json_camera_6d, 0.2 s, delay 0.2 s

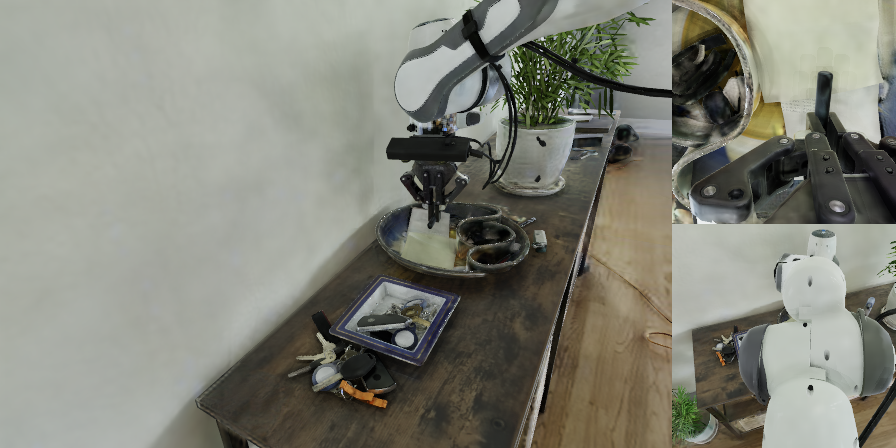R 196 -18 830, 11 89 45, -89 -11 44, 10. Camera 427, -8 -89 -45
{"arm": {"position": [0.196, -0.018, 0.830], "rotation": [-0.435, 0.448, -0.782, -0.894, -0.108, 0.435], "gripper": 0.010}}

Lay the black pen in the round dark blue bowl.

{"arm": {"position": [0.189, -0.011, 0.835], "rotation": [-0.439, 0.433, -0.787, -0.895, -0.132, 0.427], "gripper": 0.020}}
